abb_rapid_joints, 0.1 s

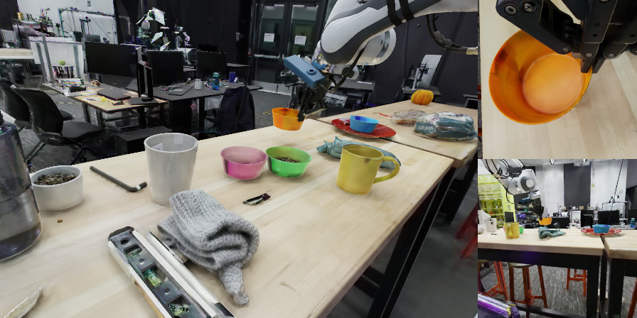R joints -5 0 -1 -118 -1 139 91, 634 -83 110, 34 -5 -94, -93 13 -34, 5. Camera 118 571 295, 71 -58 -39, -60 -80 8
MoveAbsJ [-5.5,0.4,-1.0,-117.8,-1.4,139.0,91.2], vmax, fine, tool0;
g_MoveTo 4.7;

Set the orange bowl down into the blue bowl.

MoveAbsJ [-12.9,9.9,-3.3,-102.1,1.9,130.6,89.3], vmax, fine, tool0;
g_MoveTo 0.0;
